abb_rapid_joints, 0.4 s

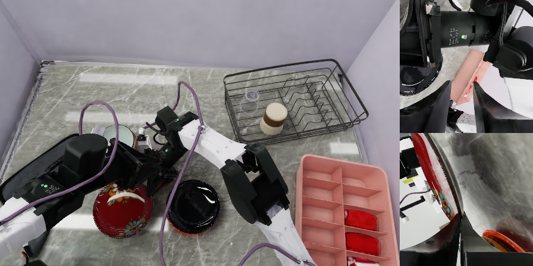R joints 41 143 113 -56 -57 7, 252 97 60, -51 67 -54, 31 -44 -84, 4. L joints -31 67 44 -15 7 -85, 273 74 191, 62 -52 -59, 45 -37 81, 32. Camera 4 -38 827, 49 0 -87, 3 -100 2
T_ROB_R: MoveAbsJ [40.7,142.6,112.8,-56.3,-56.6,7.4], vmax, fine, tool0;
T_ROB_R: g_MoveTo 4.3;
T_ROB_L: MoveAbsJ [-31.2,67.0,44.2,-14.5,7.4,-85.1], vmax, fine, tool0;
T_ROB_L: g_MoveTo 32.3;

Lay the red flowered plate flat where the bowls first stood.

T_ROB_R: MoveAbsJ [41.4,139.7,103.8,-45.0,-51.2,11.9], vmax, fine, tool0;
T_ROB_R: g_MoveTo 0.0;
